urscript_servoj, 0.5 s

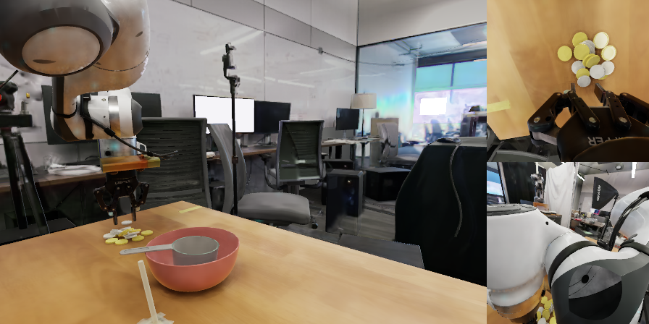R joints -10 72 62 -89 -70 115 -11, 550 403 32, 0 -1 -100, -99 17 -1, 40. Camera 260 -366 285, 69 71 -14, 72 -69 -2
servoj([-0.1827, 1.2538, 1.0901, -1.5514, -1.2284, 2.0111, -0.1904])
rq_move(134)

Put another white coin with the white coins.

servoj([-0.1763, 1.2599, 1.0911, -1.5395, -1.2166, 2.0125, -0.1986])
rq_move(136)
